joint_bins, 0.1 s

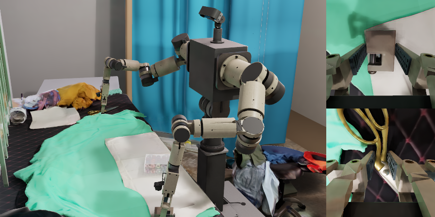R joints 153 -62 43 64 50 -95 -151, 500 -546 21, 17 -2 -99, -13 -99 0, 23. L joints -131 -45 133 -77 -58 78 4, 510 601 28, 18 -7 -98, -37 -93 0, 48. Camera 904 1678 842, -32 -88 -34, -94 34 0

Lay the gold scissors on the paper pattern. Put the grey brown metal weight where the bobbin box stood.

132 128 129 130 130 123 129 0 125 129 130 117 128 135 120 83
